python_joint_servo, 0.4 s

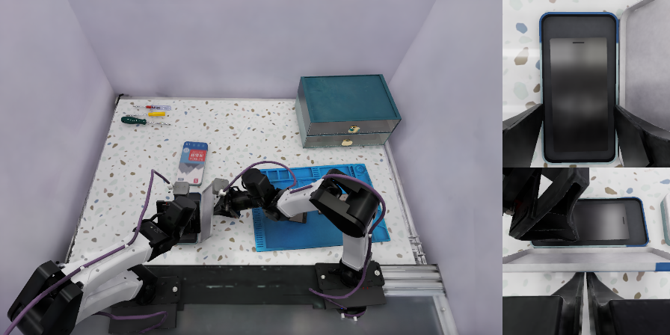R joints 50 108 45 39 -35 -14, 220 99 70, 4 94 -34, 100 -5 -2, 4. L joints -41 58 19 -12 -26 -28, 210 200 43, 70 -4 -71, -6 -100 -1, 74. Camera -158 30 957, 51 -6 -86, -8 -100 2
right.servo_j([0.871, 1.891, 0.791, 0.675, -0.616, -0.238])
right.gripper.move(0.004)
left.servo_j([-0.713, 1.020, 0.326, -0.218, -0.450, -0.489])
left.gripper.move(0.074)

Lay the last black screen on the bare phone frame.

right.servo_j([0.870, 1.883, 0.790, 0.674, -0.617, -0.241])
left.servo_j([-0.730, 1.050, 0.280, -0.122, -0.482, -0.512])
left.gripper.move(0.073)
